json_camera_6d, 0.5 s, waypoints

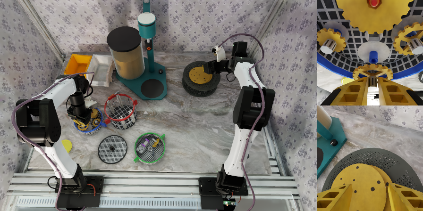R 253 -204 964, -54 -18 82, 81 -37 45, 43. L -363 85 894, -11 73 67, 94 29 -16, 10. Camera 877, -2 -48 -88
{"right": {"position": [0.253, -0.204, 0.964], "rotation": [-0.223, -0.912, -0.345, 0.813, -0.369, 0.451], "gripper": 0.043}, "left": {"position": [-0.363, 0.085, 0.894], "rotation": [0.313, -0.613, 0.726, 0.943, 0.292, -0.160], "gripper": 0.010}}

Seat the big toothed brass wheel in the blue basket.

{"right": {"position": [0.253, -0.204, 0.964], "rotation": [-0.223, -0.911, -0.345, 0.813, -0.370, 0.450], "gripper": 0.044}, "left": {"position": [-0.361, 0.085, 0.897], "rotation": [0.316, -0.619, 0.719, 0.943, 0.287, -0.167], "gripper": 0.000}}
